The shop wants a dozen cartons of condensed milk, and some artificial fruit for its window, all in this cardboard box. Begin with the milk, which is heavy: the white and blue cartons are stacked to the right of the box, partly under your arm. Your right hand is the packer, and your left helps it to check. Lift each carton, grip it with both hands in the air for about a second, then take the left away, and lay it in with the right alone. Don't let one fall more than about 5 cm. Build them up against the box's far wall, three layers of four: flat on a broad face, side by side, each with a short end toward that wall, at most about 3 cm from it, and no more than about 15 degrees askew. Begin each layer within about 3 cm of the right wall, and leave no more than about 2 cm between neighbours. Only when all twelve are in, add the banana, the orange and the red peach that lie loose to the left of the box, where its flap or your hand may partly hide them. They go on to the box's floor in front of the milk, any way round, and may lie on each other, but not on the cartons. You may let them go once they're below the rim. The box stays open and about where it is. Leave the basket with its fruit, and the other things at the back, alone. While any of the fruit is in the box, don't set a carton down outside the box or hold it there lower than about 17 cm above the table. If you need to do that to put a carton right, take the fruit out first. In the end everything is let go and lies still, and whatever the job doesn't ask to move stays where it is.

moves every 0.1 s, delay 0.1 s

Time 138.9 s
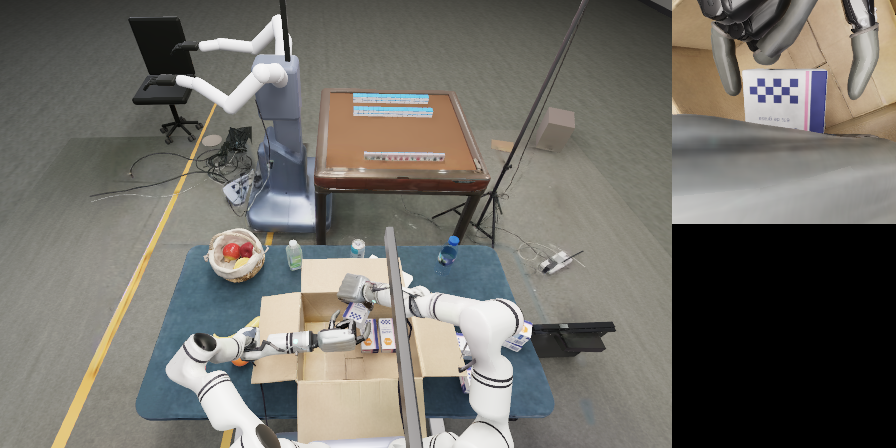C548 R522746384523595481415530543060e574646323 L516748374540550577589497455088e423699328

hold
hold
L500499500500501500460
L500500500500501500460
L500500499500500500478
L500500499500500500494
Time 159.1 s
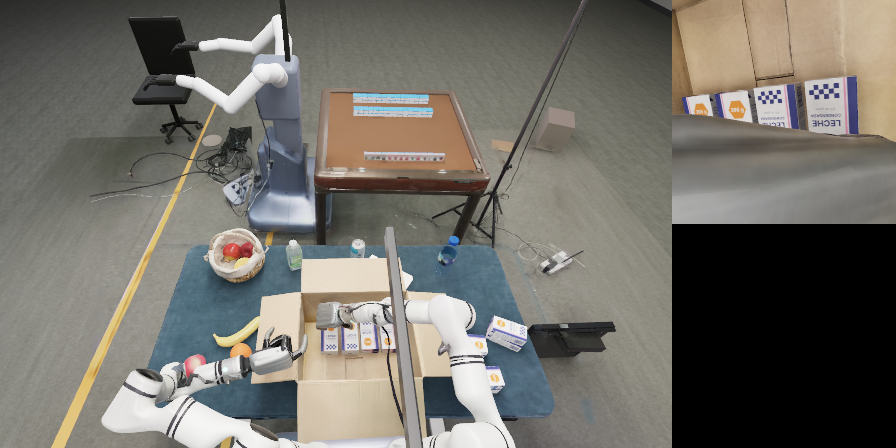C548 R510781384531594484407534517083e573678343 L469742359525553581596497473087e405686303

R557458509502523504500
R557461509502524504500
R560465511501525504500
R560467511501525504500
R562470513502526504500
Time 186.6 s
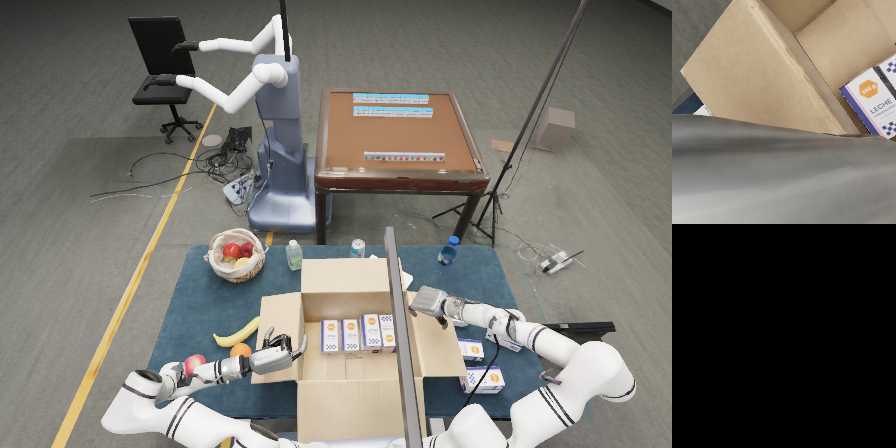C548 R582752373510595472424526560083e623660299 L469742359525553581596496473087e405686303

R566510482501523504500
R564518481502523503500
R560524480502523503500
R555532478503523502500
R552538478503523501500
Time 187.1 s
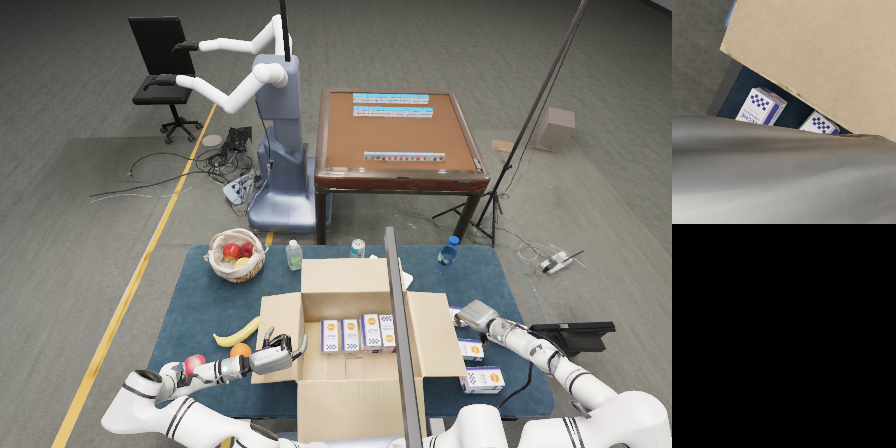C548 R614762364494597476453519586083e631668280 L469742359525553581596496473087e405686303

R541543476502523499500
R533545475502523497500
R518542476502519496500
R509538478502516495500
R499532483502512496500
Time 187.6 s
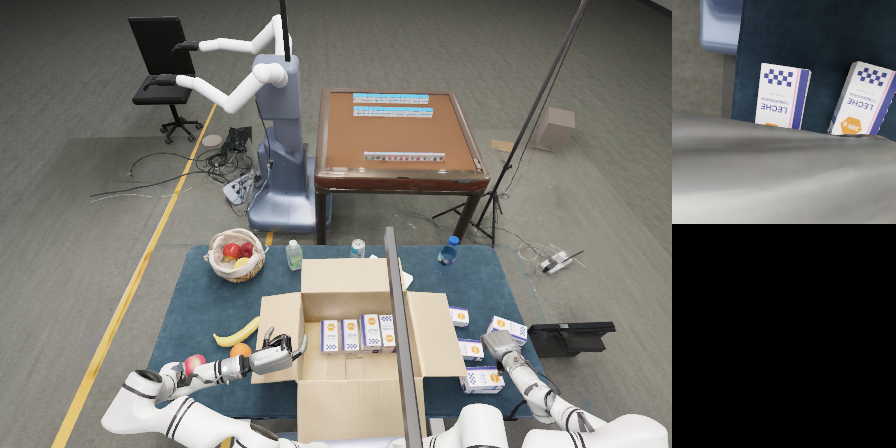C548 R628783352492598482488517598083e636683275 L469742359525553581596496473087e405686303

R496527487501509497500
R496520494500505498500
R498515498
R500508501
R500503500
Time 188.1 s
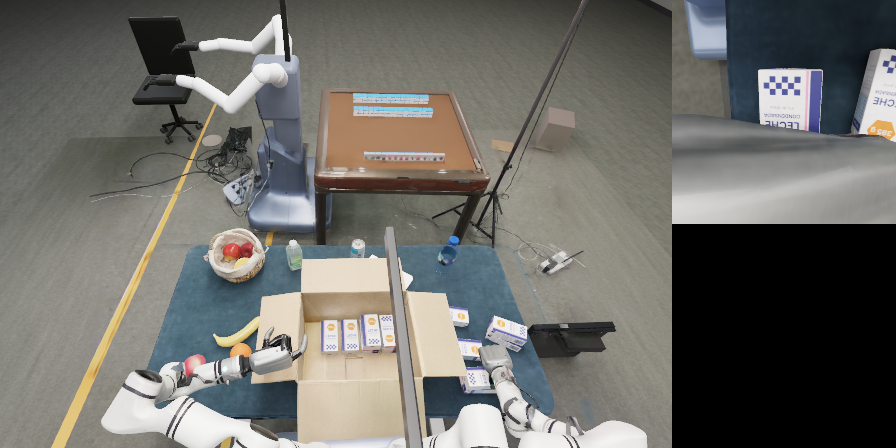C548 R627793348493598483497516599083e637696276 L469742359525553581596496473087e405686303

hold
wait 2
R501508500
R501515500
R500520500
R498520500
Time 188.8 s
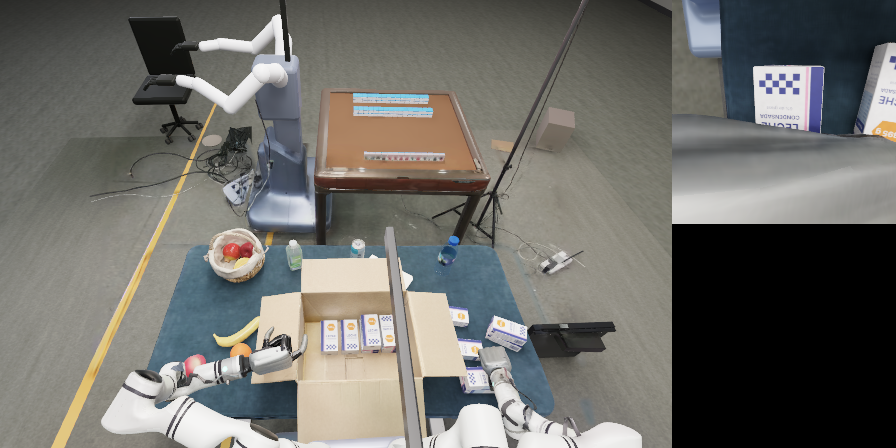C548 R627798349494598484497516599083e637701276 L469742359525553581596496473087e405686303

R498515500
R498511500
R499505501
R498502500
hold
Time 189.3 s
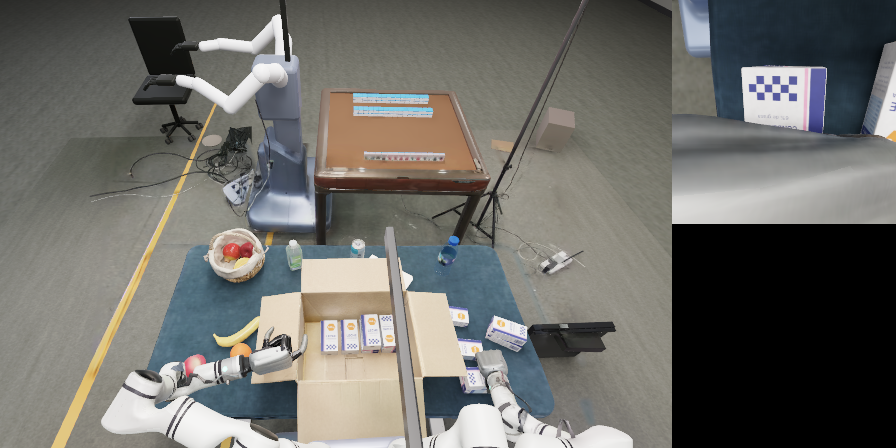C548 R627802349494598483497516599083e636706275 L469742359525553581596496473087e405686303

hold
hold
R499500500501500500460
R499500500501500500460
R501501499500500500460
R501500500500500500460
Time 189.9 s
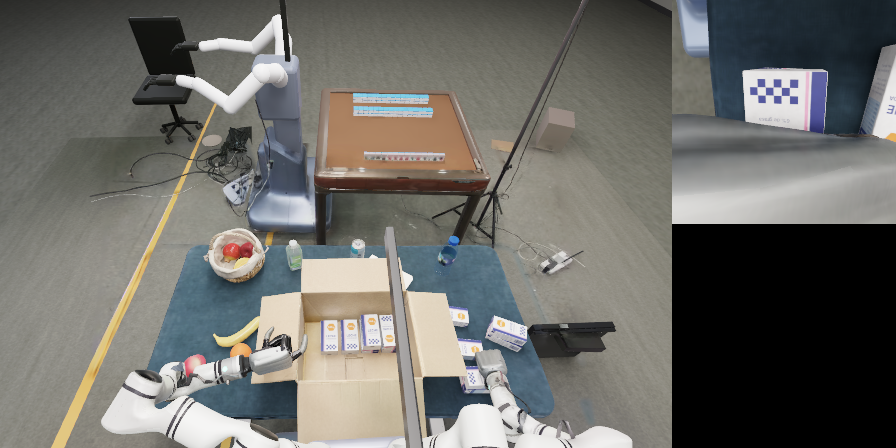C548 R627802349494599484497516599060e636706275 L469742359525553581596496473087e405686303

R500500500500500500460
R500501500500500500460
R501492500
R501483501
R506470511501496502490
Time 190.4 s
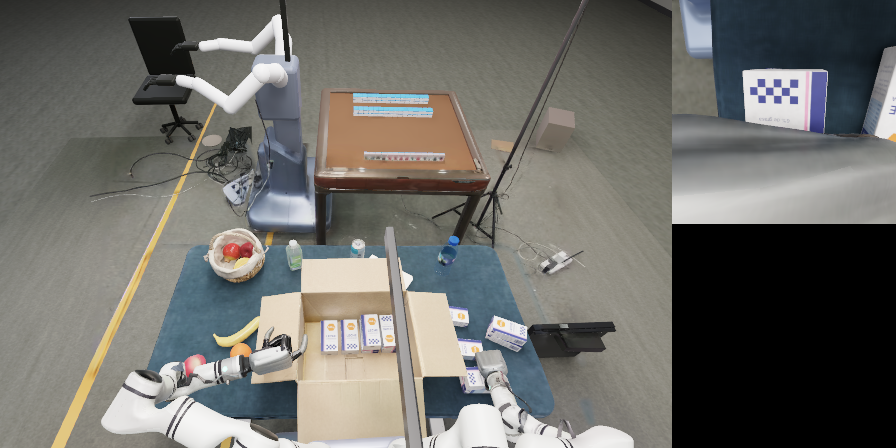C548 R626800348493598483497517598060e636701276 L469742359525553581596496473087e405686303

R511461521502493504490
R509450530504490502490
R502445534504489502490
R493442538506489502490
R489441539507489500490
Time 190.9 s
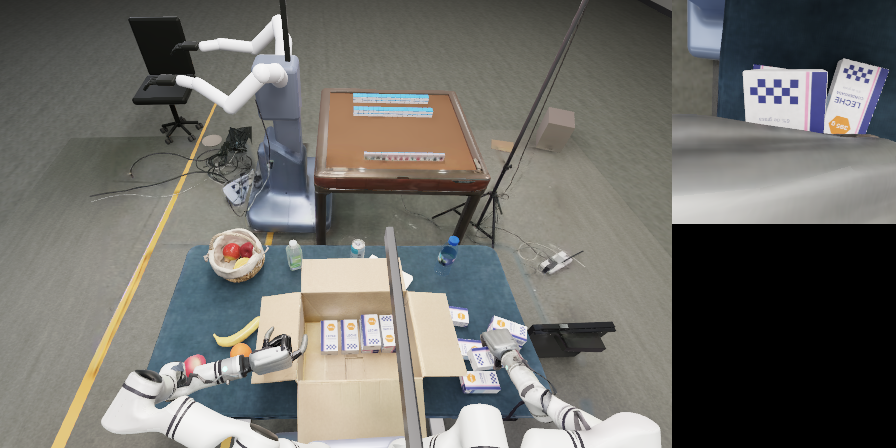C548 R628777362487598487482510598060e636681278 L469742359525553581596496473087e405686303

R478446537506489500490
R471449537505488499490
R456459535503486499490
R446467533501484499490
R437478525498483499490
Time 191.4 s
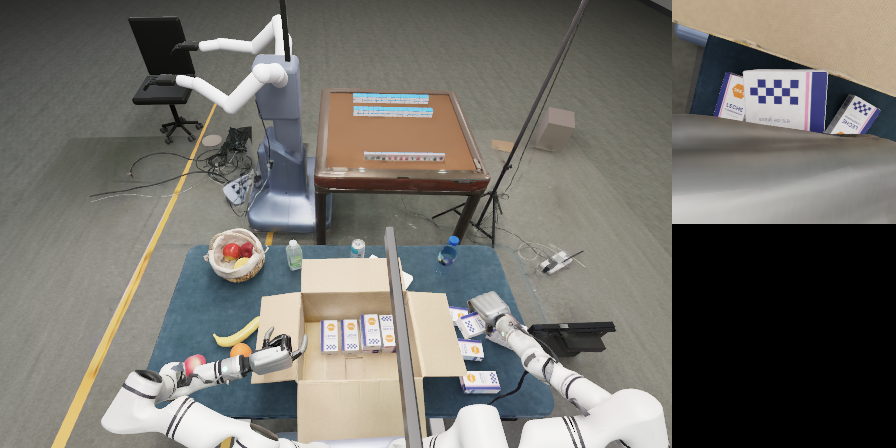C548 R610755378489599489461506592060e630667287 L469742359525553581596496473087e405686303

R435483520497482498490
R433487514496482497490
R431489511496482496490
R431490508496482495490 L508500501
R430490506496482495490 L515501502501501500500
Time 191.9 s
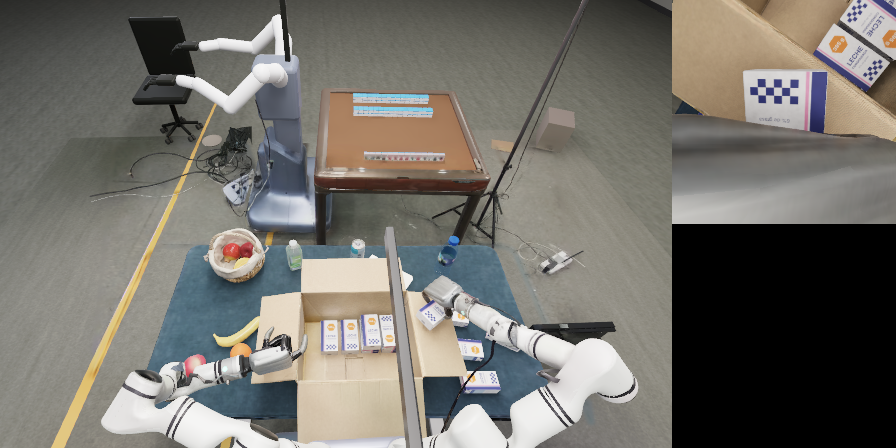C548 R577751384499598478435516574060e616656306 L470742359525553581596496473087e406687304

R430491505496482494490 L528502504501503500500
R429492503497482494490 L537503506501505500500
R431493502499484495490 L550504507501507499500
R434494501500485495490 L558505509501507499500
R443495501501488495490 L560504509501507499500
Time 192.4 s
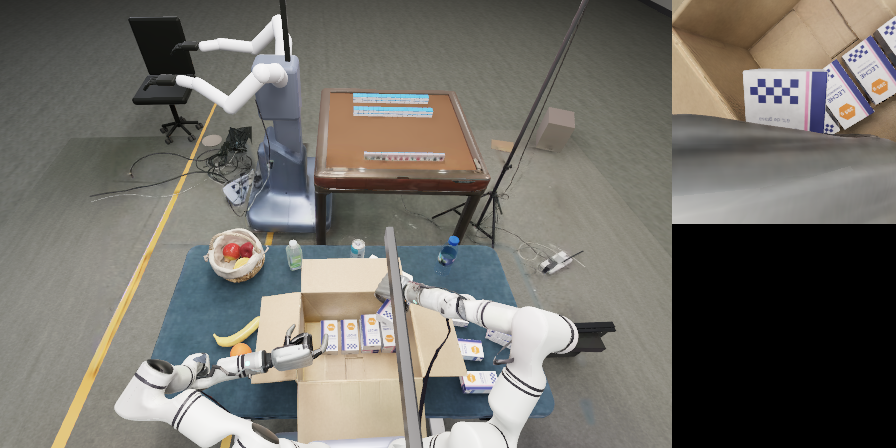C548 R544748385515595474419527553060e594648320 L490744362532552579593497464087e409690312

R450495500502490496490 L557504509502507499500
R460496501502493497490 L549505511502506500500
R466496501503494498490 L542505513501505500500
R476497502503496499490 L528504518
R482497502502498500490 L519504521
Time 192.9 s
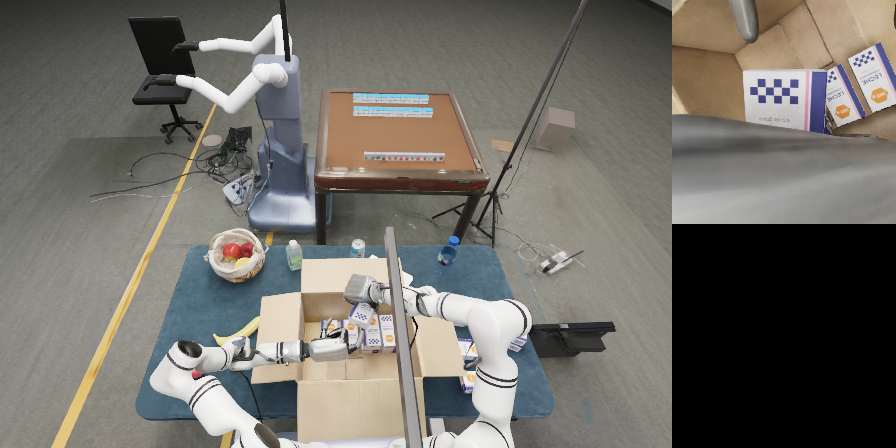C548 R524747384523595479415530543060e577646323 L513747368540550576589496455087e418697324

R491497503 L511503518
R496497502 L508501512
R499497503 L504500506
R498497502 L502499503
R498497502
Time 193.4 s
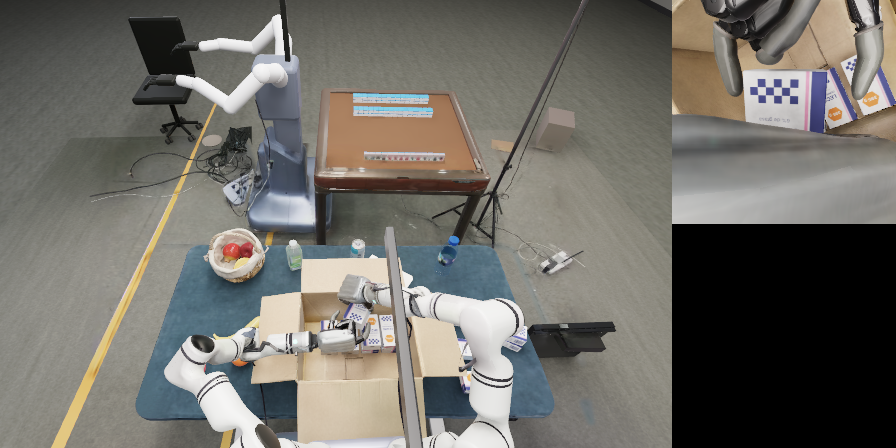C548 R523747384523595479415530543060e574646323 L516748374540550577589497455087e422700328

R498497502
R499498502
R499498501
hold
hold
hold
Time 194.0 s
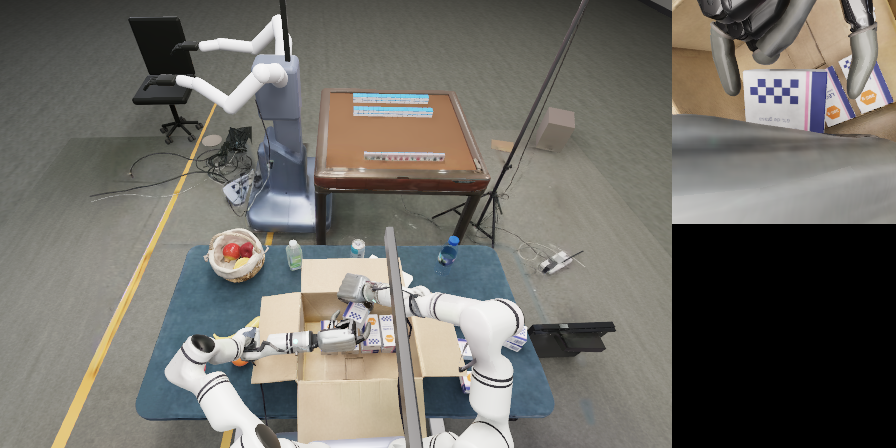C548 R522747384523595480415529543060e574646323 L516748374540550577589497455088e422700328

hold
L500500500500500500460
L500500500500500500460
L500500500500500500478
L499500500500500500494
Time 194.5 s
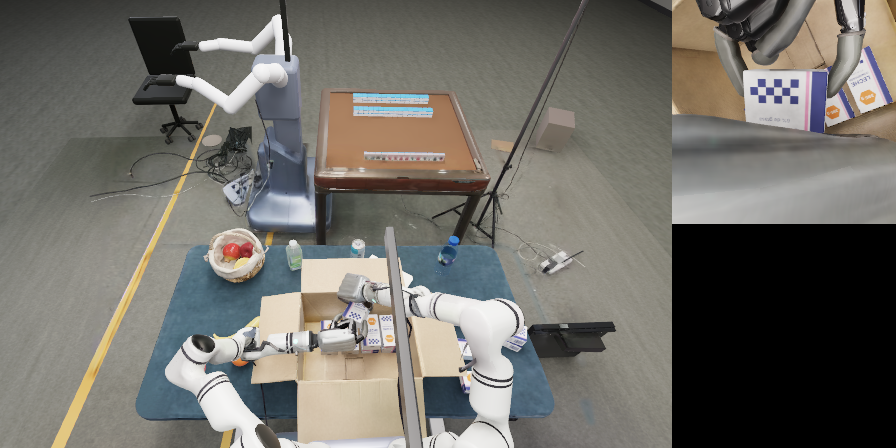C548 R522746384523595480415529543060e574646323 L516748374540550577589497455059e422700328

L499500500500500500494
L500500500500500500494
L500500500500500500504
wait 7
L500500499500500500540
L499500499500500500540
L499500498500500500523
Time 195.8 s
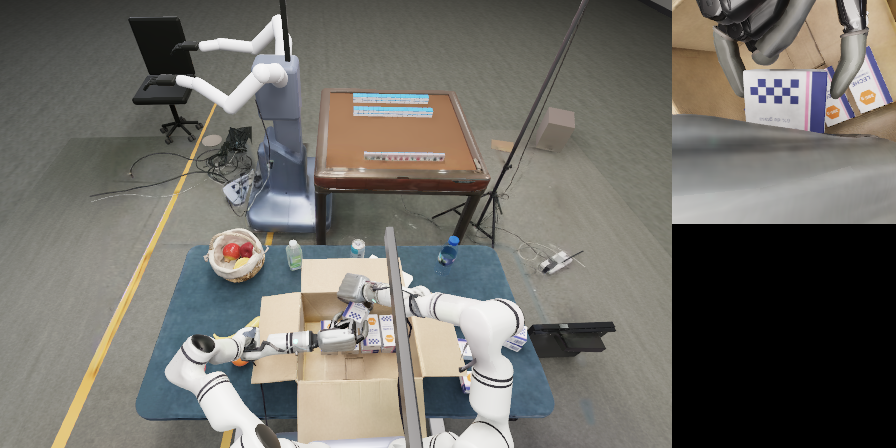C548 R522746384523595480415529543060e574647324 L516748374540550577590497456083e421700327

L499499496500500500507
R499508500500497499490 L495498490500500500505
R498516500500495499490 L491497484
R495529500499491498490 L480497480499499500500
R493536501499489498490 L470496479499498501500
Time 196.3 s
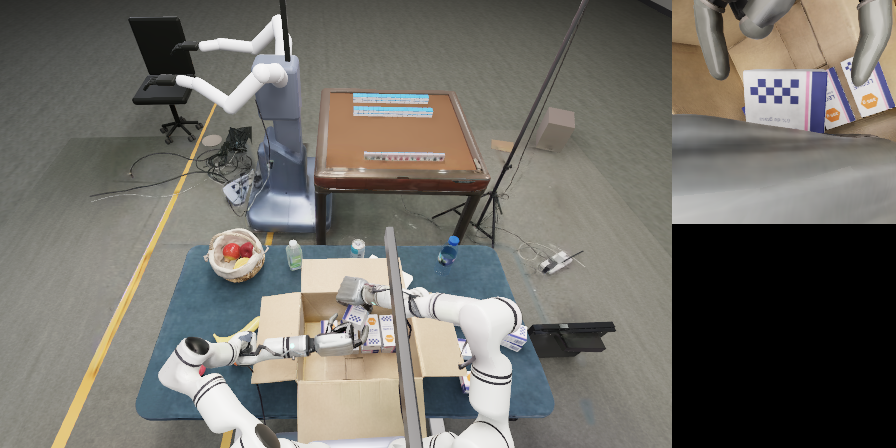C548 R521752384526595482412531536060e576652328 L512746368540550577590496456087e417697323

R491547500499486498490 L455495483499495501500
R491554499499484497490 L446494487499493500500
R491555499498484497490 L443495490498493501500
R491552499498485497490 L446495490498494501500
R492546501499488498490 L453496493499494501500
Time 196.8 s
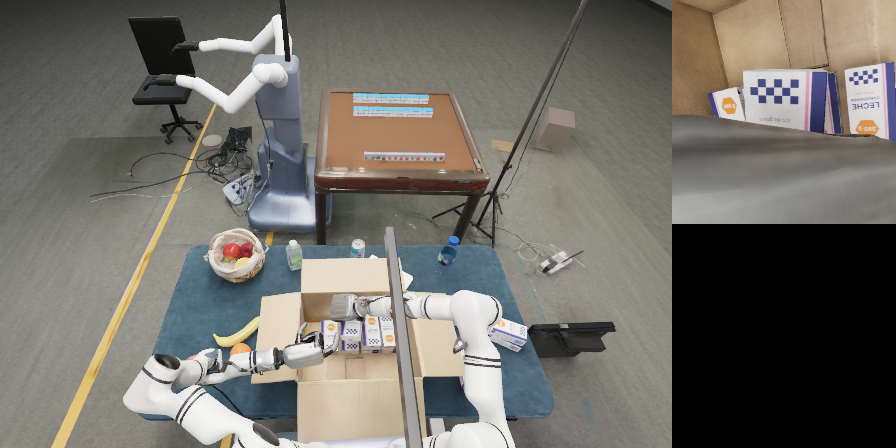C548 R517777385536593490408537511060e579673341 L487743362531552580594496465087e409690311

R493541501498490498490 L459497494499494500500
R495535503499492499490 L467497495499496500500
R497531503499494499490 L472498495499497501500
R500525501499497500490 L481499497
R501520500 L486500497500498500500
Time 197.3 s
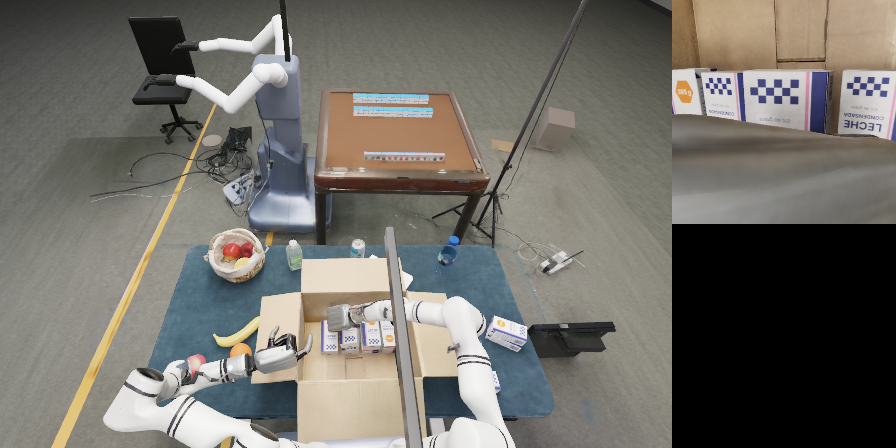C548 R515794387539592494408539498060e580693346 L471742359525553581596497472087e405686304

R502515499 L493500498
R501511499 L498501499
R500505500
hold
hold
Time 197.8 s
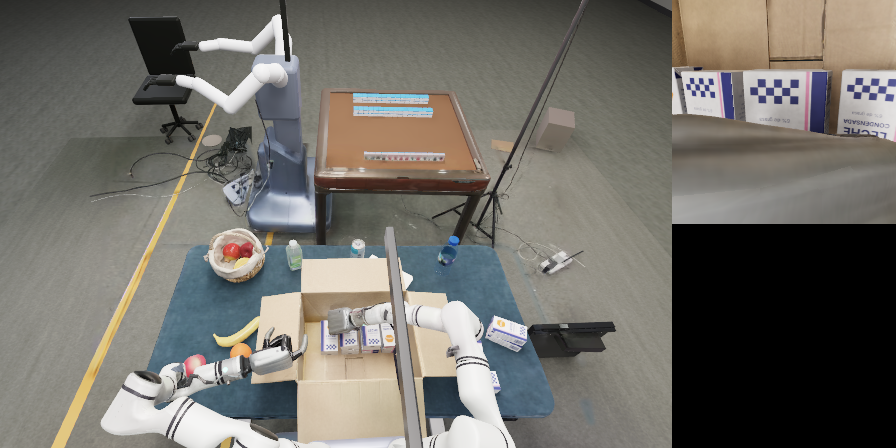C548 R516799388539592494408539498060e581699346 L469742359525553581596496473087e405686303

hold
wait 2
R500500499499499499537
R500500499499499499537
R500498499500500500523
R499496498500500500506
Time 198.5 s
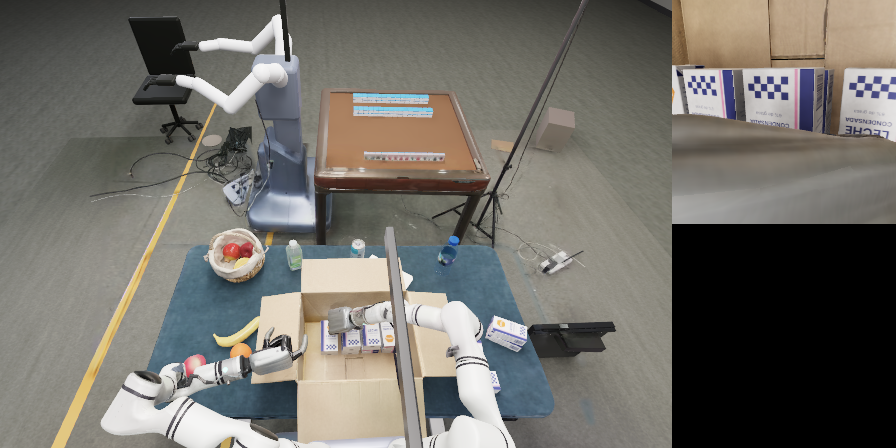C548 R516798388539592494408539498082e581697346 L469742359525553581596496473087e405686303

R500487499
R499479499
R505467499500502501500
R512460498500505501500
R527453501501511502500
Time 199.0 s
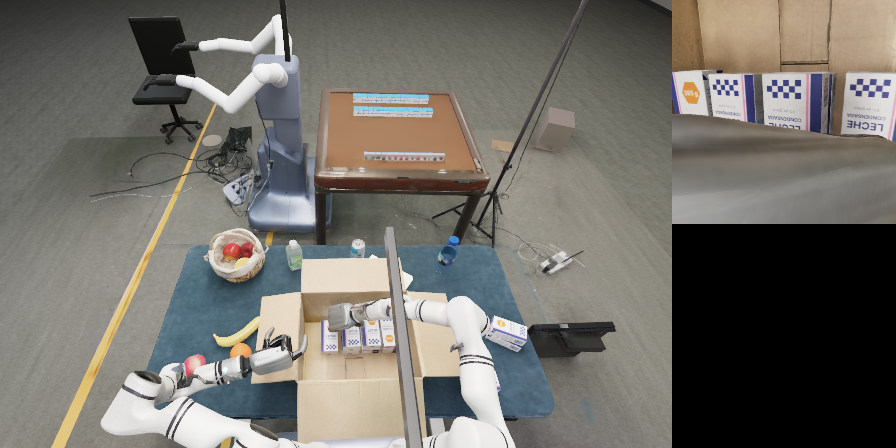C548 R518786387538592492408538501082e584686343 L469742359525553581596496473087e405686303

R537450501501515503500
R549455502501519503500
R554459502501521503500
R560466501501522503500
R562469502502524504500
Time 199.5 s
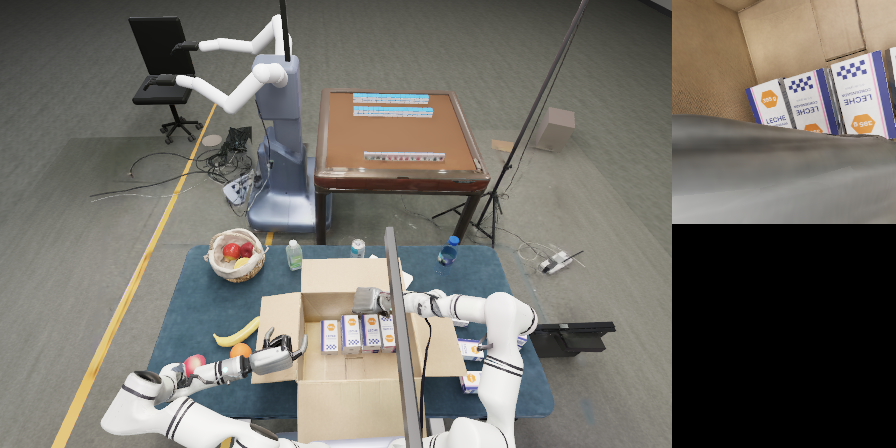C548 R541764387528594483411532532082e597664332 L469742359525553581596496473087e405686303

R564474501502525504500
R565477501502525503500
R567483501502525503500
R567488500502525503500
R568497499502526502500
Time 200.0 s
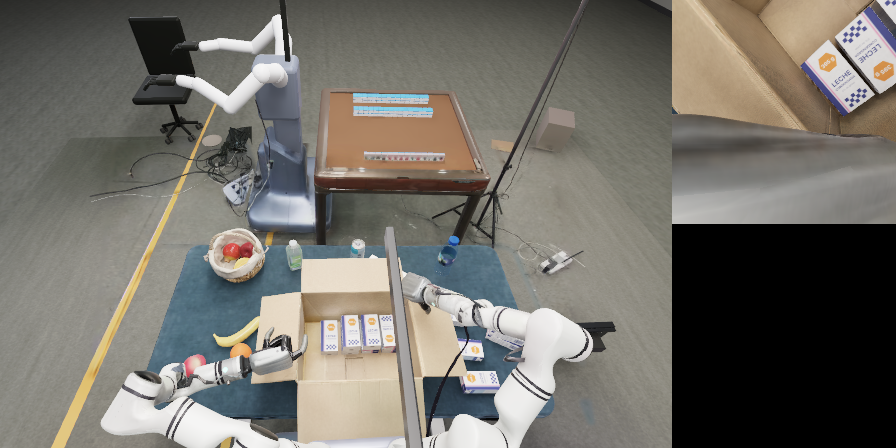C548 R574753389513597478432525569082e607653317 L469742359525553581596496473087e405686303

R568502500502526502500
R568508499501526502500
R568512499501526501500
R566516499501526501500
R565519499502526501500
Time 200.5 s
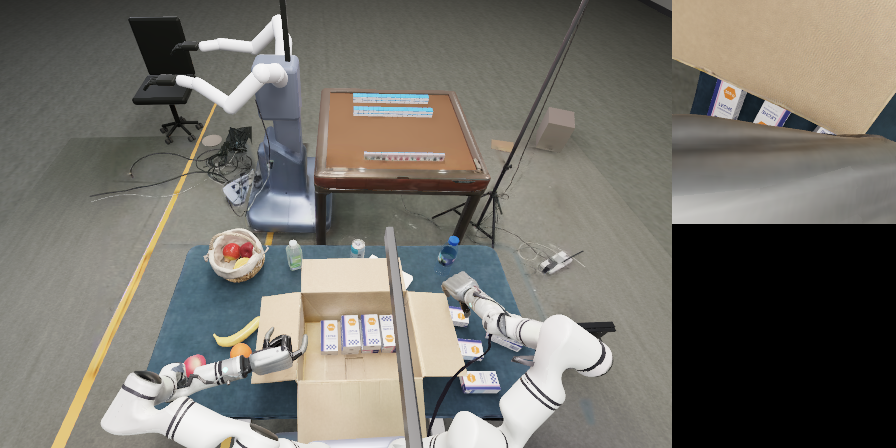C548 R608756390500598479469520593082e610653313 L469742359525553581596496473087e405686303

R565522499501525501500
R564525498501525501500
R562528498501524500500
R560531497501523500500
R555534498501522500500
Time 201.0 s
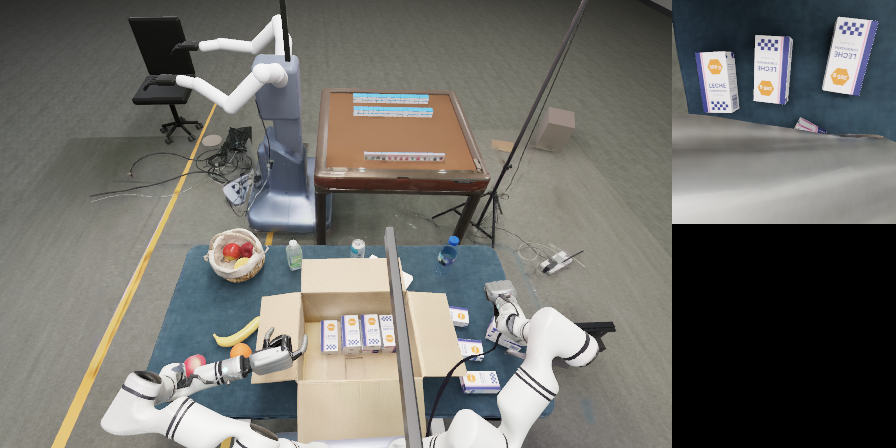C548 R640768391492598484510516598082e612664321 L469742359525553581596496473087e405686303

R551537497500520500500
R538539497500516501500
R529539496500512501500
R518536496499508501500
R513532496499506501500
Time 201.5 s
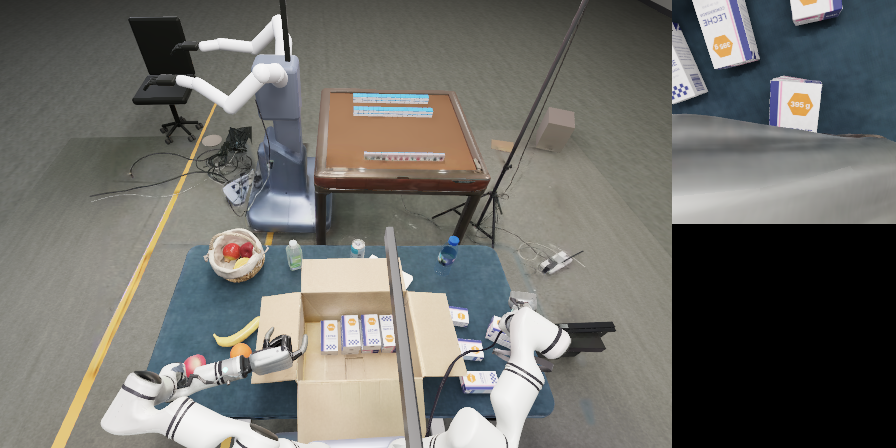C548 R660785391489599488535515592082e613680330 L469742359525553581596496473087e405686303

R505525497499503501500
R501519496
R500510497
R500504498
R499502499
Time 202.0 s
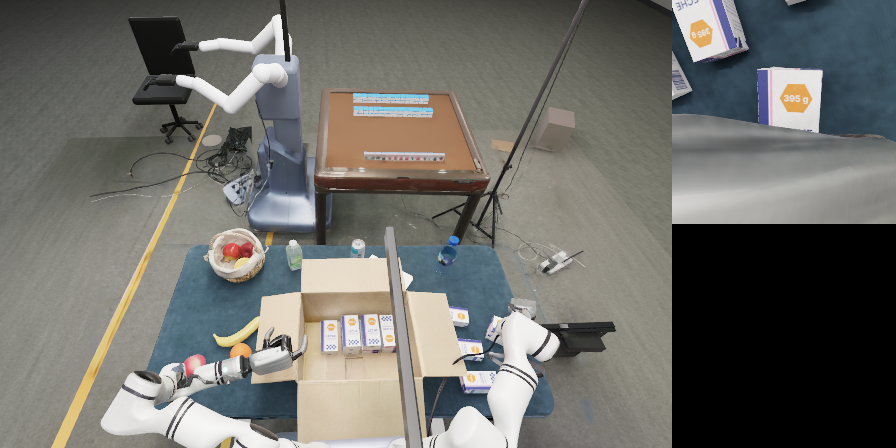C548 R662792390488599488537516591083e613689332 L469742359525553581596496473087e405686303

R498502499
R499502499
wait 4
R499508500
R499516500
R499520499
R500520499
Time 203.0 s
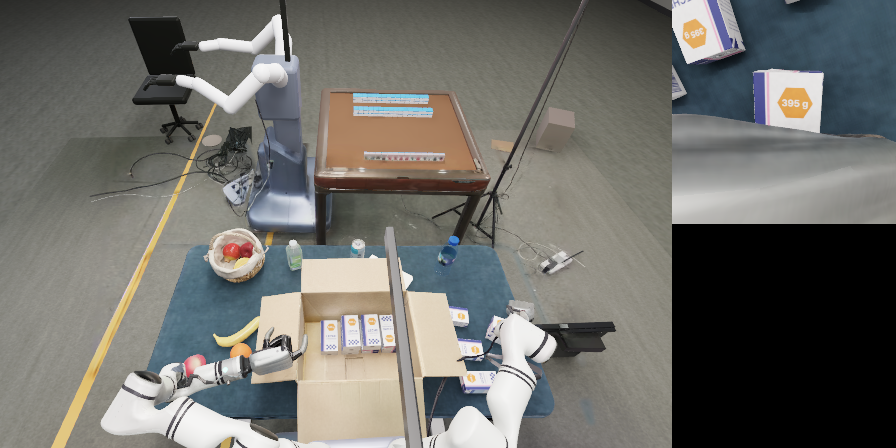C548 R661798390487598488537516591083e613693332 L469742359525553581596496473087e405686303

R501515500
R500511499
R501505500
hold
hold
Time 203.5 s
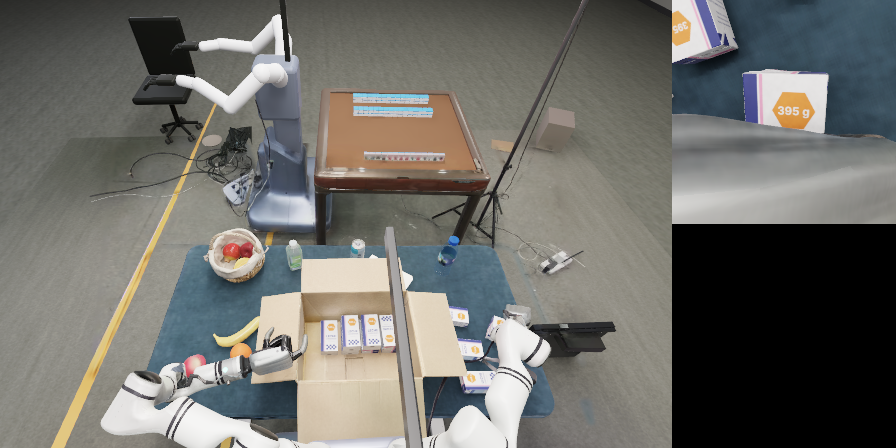C548 R661803390488598488537516591083e613698332 L469742359525553581596496473087e405686303

hold
hold
R500499500501501500460
R500499500501501500460
R500500500500500500460
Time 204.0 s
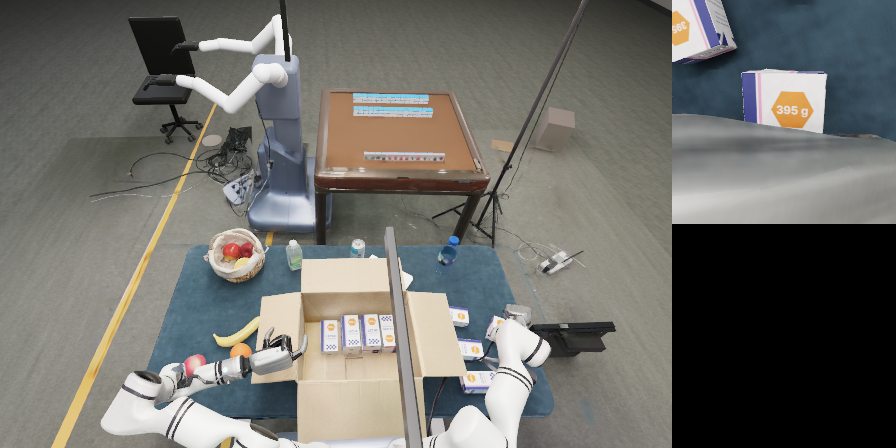C548 R661803390488599488538516591060e613698332 L469742359525553581596496473087e405686303

R500500500500500500460
R500500500500500500460
R500500500500500500460
R500491500
R500482500
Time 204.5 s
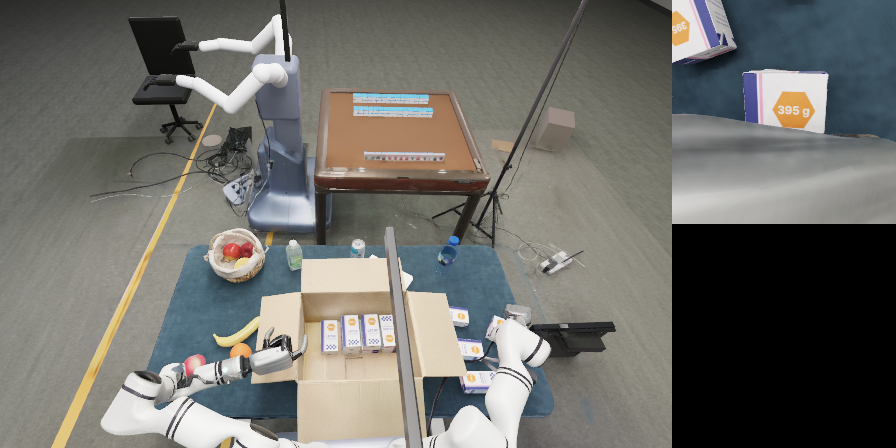C548 R661803389487598487538517591060e614695332 L469742359525553581596496473087e405686303

R495466503501498500490
R491454505501495499490
R478446506501490499490
R467442506502487499490
R457444505501485500490
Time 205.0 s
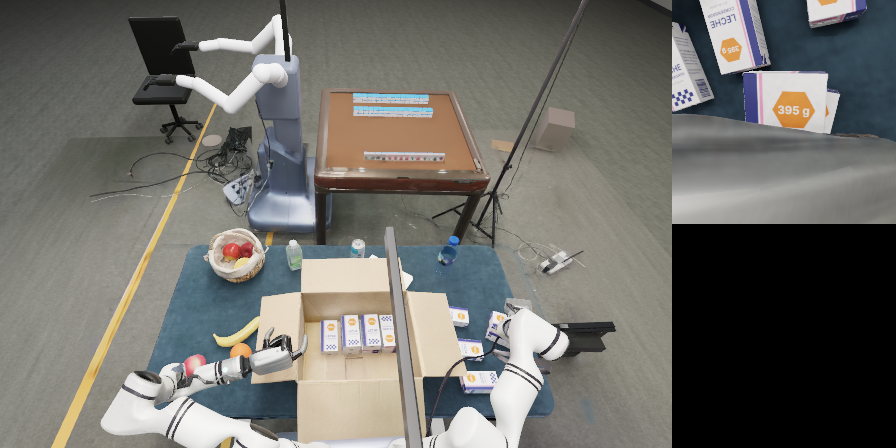C548 R651783388486598484526519595060e613676328 L469742359525553581596496473087e405686303

R453446506501483500490
R448452505501482501490
R445457503501481501490
R441462503500480500490
R439465503500480500490
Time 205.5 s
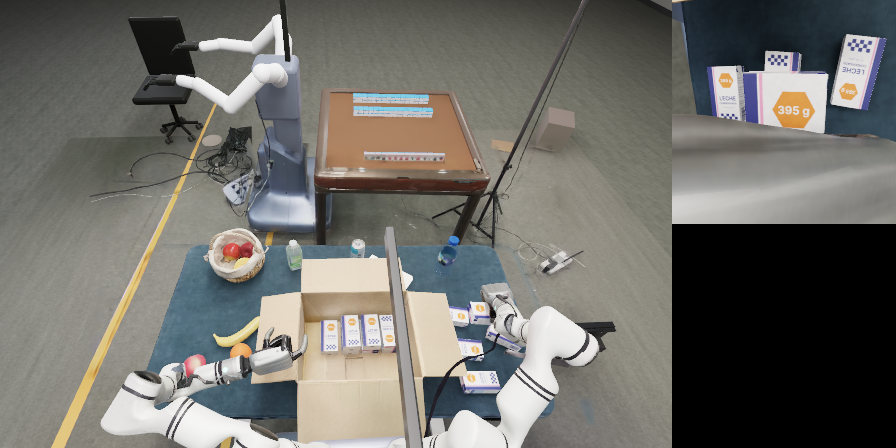C548 R624761388491597479495520598060e609656317 L469742359525553581596496473088e405686303

R435472503500481500490
R435478501499481499490
R432484501499481500490
R432486501500481500490
R433489500500481499490
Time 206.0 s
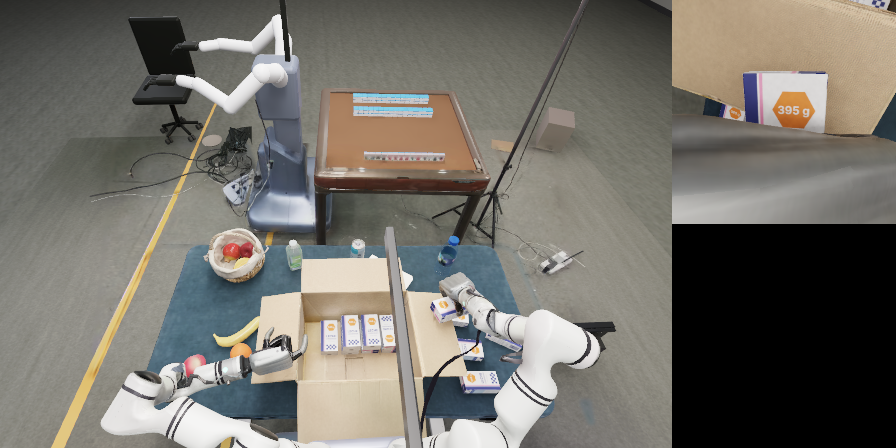C548 R590752387499597475462523590060e599646314 L469742359525553581596496473088e405686303

R431491500499481498490
R430492500499482498490
R430493500500482498490
R431493500500481498490 L508501502500501500500
R431494499500481498490 L516502503500503500500
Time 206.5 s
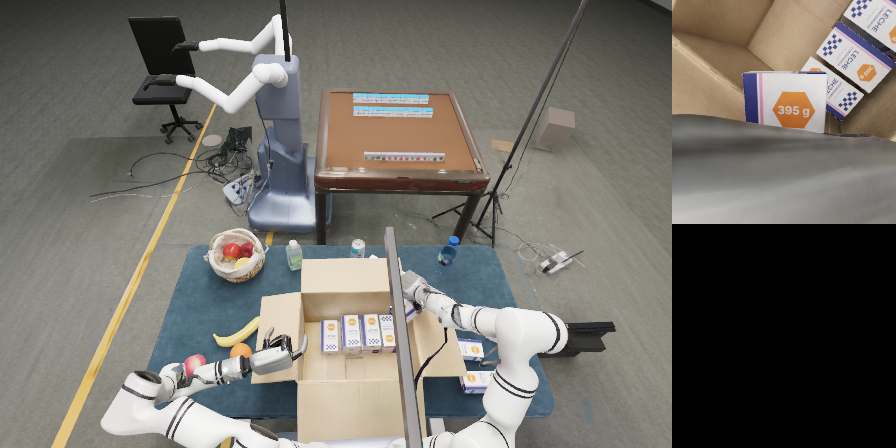C548 R555749386510596474436526572060e586644318 L470742359525553581596497473088e406687304

R433494499500482499490 L531503505501505499500
R434495498500483499490 L541504508501507499500
R443496499500485498490 L551505510501508499500
R448496499501486499490 L557506511502509499500
R459496499501489499490 L553506512502508499500
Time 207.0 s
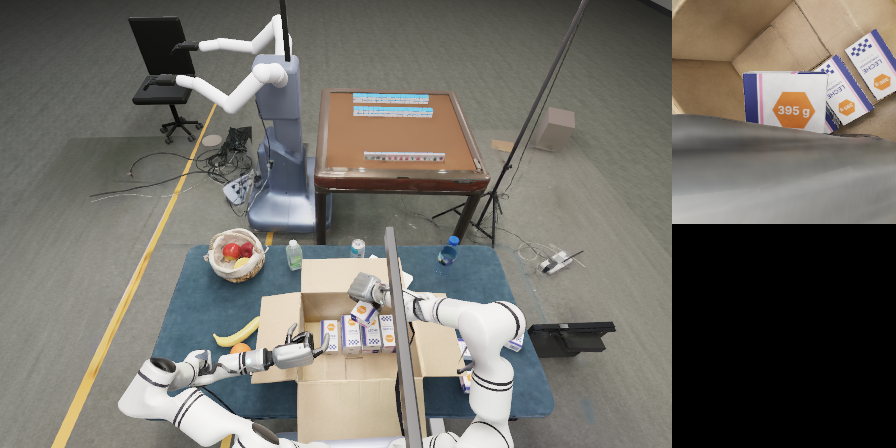C548 R525748385520595478419529552060e572645321 L491745363535551578592497461088e410691313

R466496499500491499490 L546505514501507499500
R475497500500494499490 L532505519501504500500
R481497501501495500490 L522504521
R490498501 L513503519
R496498502 L509502514
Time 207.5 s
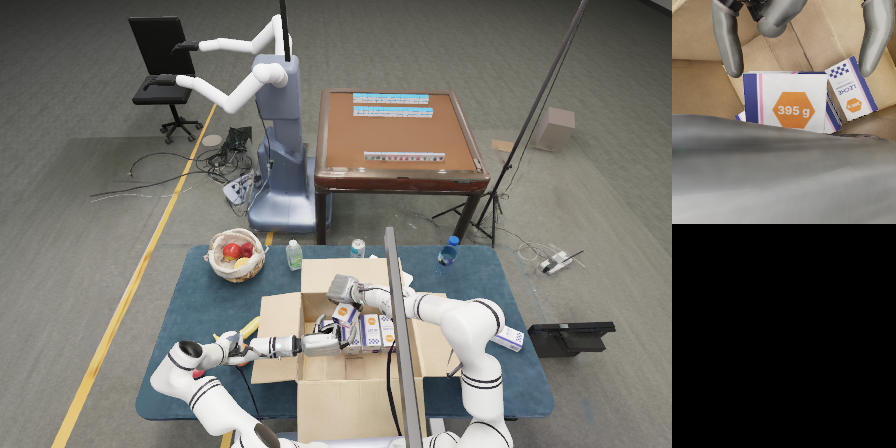C548 R513747384523595480414530542060e566647323 L506748372540550577589497455088e417698323

R500498503 L504501507
R500498503 L502499502
R499498503
R499498502
R499498501
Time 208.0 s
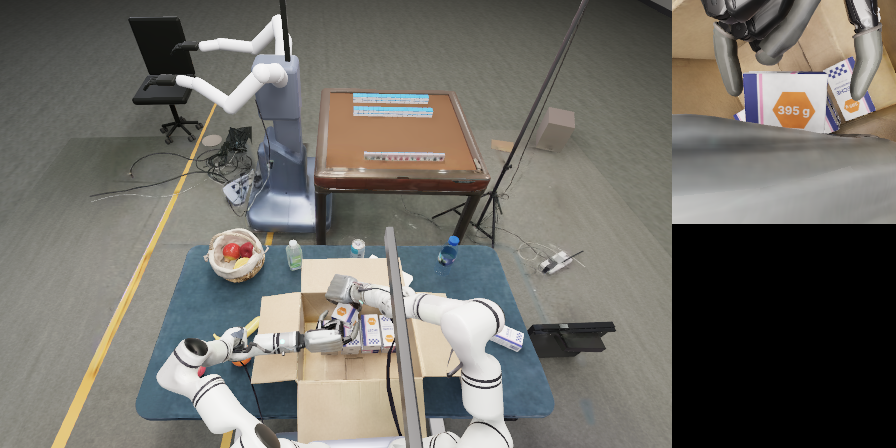C548 R514747384523595480415529543060e566647323 L507748374540550577589497455088e419699325

hold
hold
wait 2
L500500500500500499460
L500500500500500499460
L499500500500500500478
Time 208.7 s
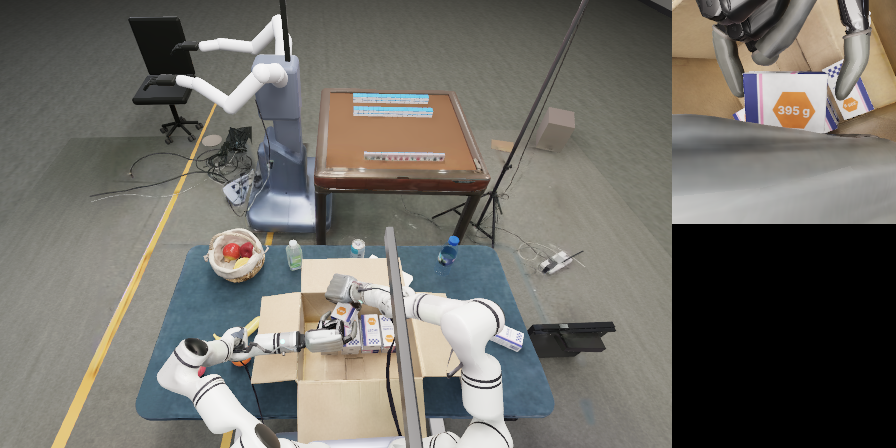C548 R513746384523595480414529543060e566647323 L508748374540550577589496455059e419699325

L499500500500500500494
L499501500500500500494
L499501500500500500494
L499500500500500500504
L500500500
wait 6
L500500500500500500540
L499500500500500500540
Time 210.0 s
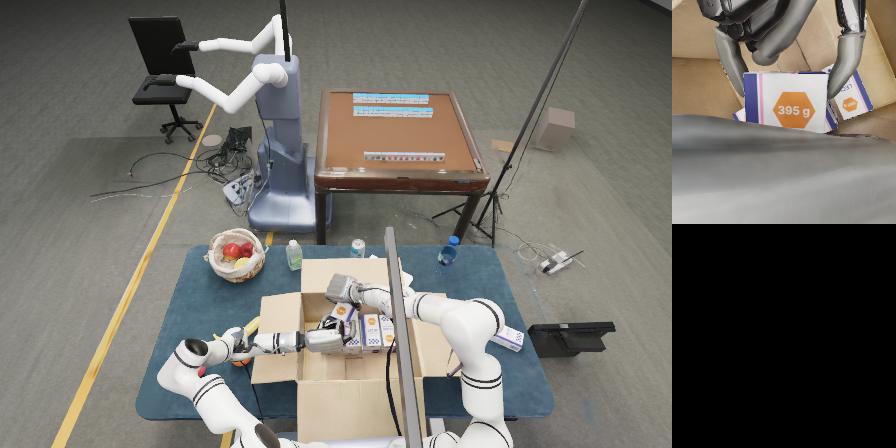C548 R513746384523595480414529543060e566647323 L507748374541550577589496455067e419699325

L499500498500500500521
L499500497500500500507
R497508500500498500490 L495498490
R494515500500495499490 L491496483
R490528499499491498490 L478495479499498501500
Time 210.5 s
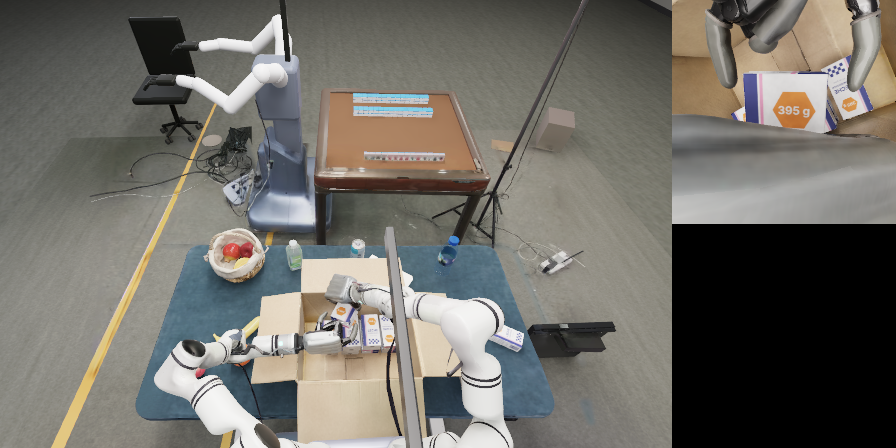C548 R513749384524595481413530540060e566650326 L505747370540550577589497455087e416697322

R486536499499488498490 L467494478499496501500
R483547499498485498490 L454493482498494501500
R481554498498483497490 L447493486498492500500
R481554498499484497490 L450493490499492500500
R482552497498485497490 L456494490498493500500
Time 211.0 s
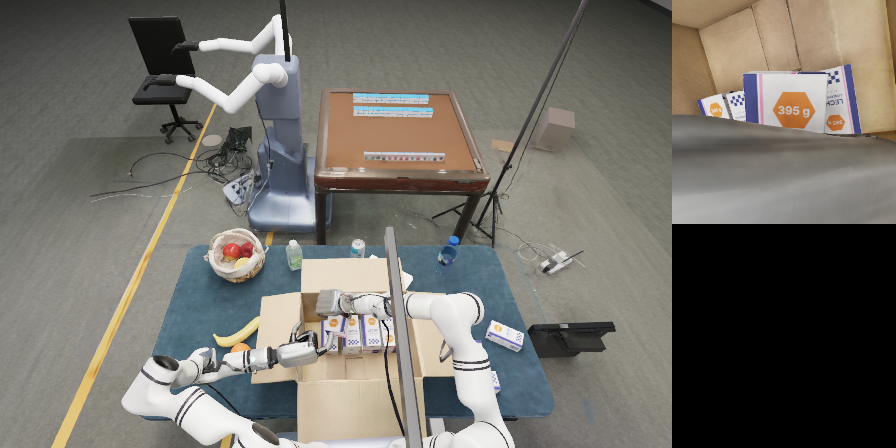C548 R505772385533593488408535516060e566669339 L483744362531552580594496466087e408690310

R484546499499487498490 L464495492499495500500
R486542500499489498490 L470497494499495501500
R489536500498492498490 L479497495499497501500
R491531501498494499490 L485498497499498500500
R495526500499497499490 L493499498
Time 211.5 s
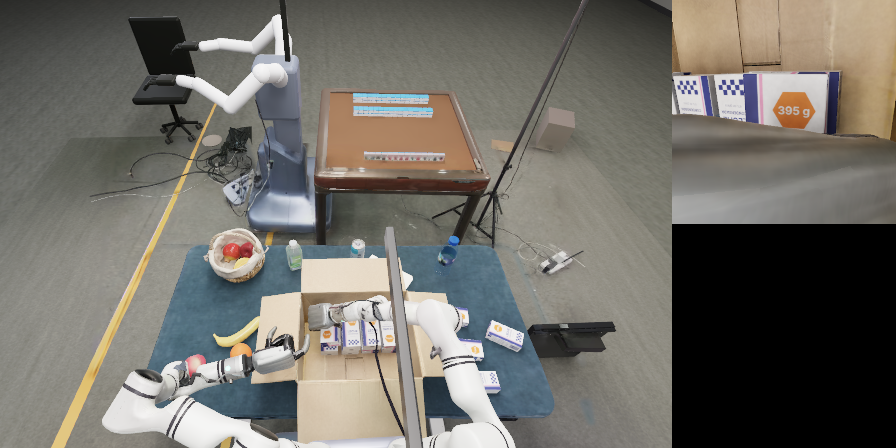C548 R499791387539592494408539499060e564690345 L470742359525553581596496473087e405686303

R497523498 L498500499
R498516498
R499511498
R498505499
R498501499
